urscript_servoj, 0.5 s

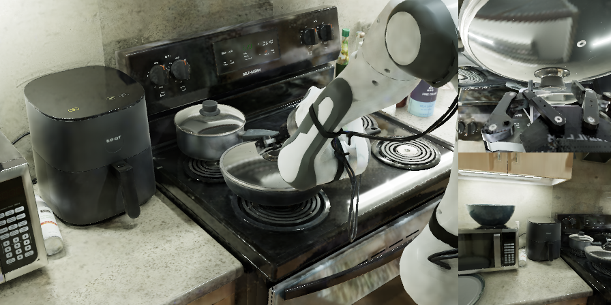R joints -29 9 5 -147 -1 203 1, 567 -249 119, 67 -29 -68, 39 92 0, 69. Camera -144 716 791, 58 -65 -50, -75 -67 0
servoj([-0.4988, 0.1538, 0.0791, -2.5643, -0.0126, 3.5439, 0.0137])
rq_move(56)

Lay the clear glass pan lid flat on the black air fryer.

servoj([-0.4932, 0.1538, 0.0703, -2.5643, -0.0125, 3.5439, 0.0127])
rq_move(67)
